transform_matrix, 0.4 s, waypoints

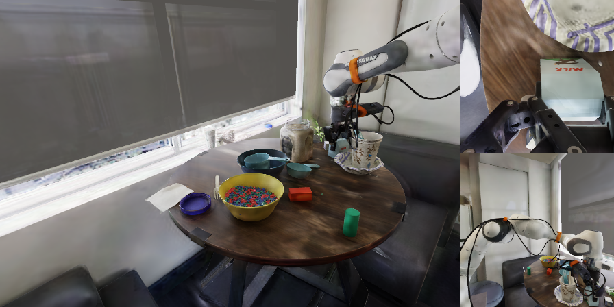R 631 -264 38, 0 0 -100, 38 92 0, 49. Camera 294 622 405, 68 -63 -38, -70 -71 -8
matrix: -0.924 0.383 0.002 0.631 0.383 0.924 -0.002 -0.264 -0.002 -0.001 -1.000 0.038; gripper: 0.049

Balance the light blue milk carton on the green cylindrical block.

matrix: -0.924 0.382 -0.002 0.629 0.382 0.924 -0.002 -0.263 0.001 -0.003 -1.000 0.038; gripper: 0.010
